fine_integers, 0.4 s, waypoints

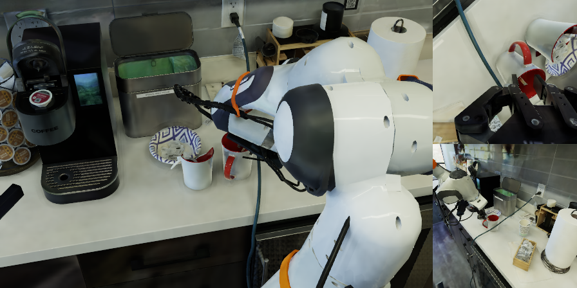R 516 -5 156, 41 19 -89, 48 79 39, 31. Camera -376 210 974, 74 -11 -66, -15 -99 0
51577,-485,15564,8137,26347,4385,3098

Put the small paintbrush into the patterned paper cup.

53551,-493,13511,8098,26397,4218,3173
